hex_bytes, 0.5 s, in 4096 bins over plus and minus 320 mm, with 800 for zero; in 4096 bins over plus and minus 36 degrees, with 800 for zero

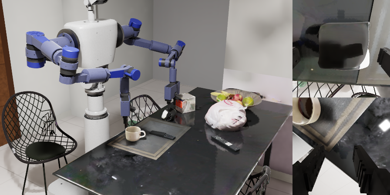R -113 709 1598, -2 99 12, 11 12 -99, 29. L 168 793 2023, -1 100 1, -48 0 -88, 81. Camera 891, 0 34 94, 100 0 0

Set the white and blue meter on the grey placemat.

800800800800800800A3383682C8407F77FC7D8001
